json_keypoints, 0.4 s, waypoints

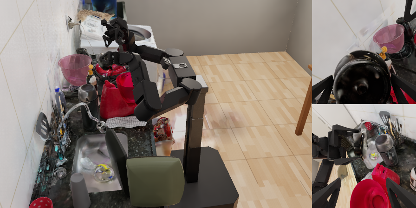R 509 -92 531, 25 89 -38, 75 -43 -51, 74. L 542 57 505, 78 -57 -25, -61 -63 -47, 91. Base. Camera 548 1698 1317, -14 -81 -56, -99 17 0
{"right": {"points": [479.1, -199.0, 576.5, 473.5, -72.0, 554.8, 544.2, -112.1, 507.0]}, "left": {"points": [448.3, 125.6, 534.9, 508.0, 21.7, 479.0, 576.0, 91.9, 531.2]}, "base": [0.0, 0.0, 0.000]}

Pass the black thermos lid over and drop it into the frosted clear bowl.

{"right": {"points": [478.9, -199.0, 576.9, 473.1, -71.9, 555.3, 544.3, -112.4, 507.0]}, "left": {"points": [436.0, 96.8, 535.6, 496.6, -1.6, 480.3, 553.9, 47.0, 529.8]}}
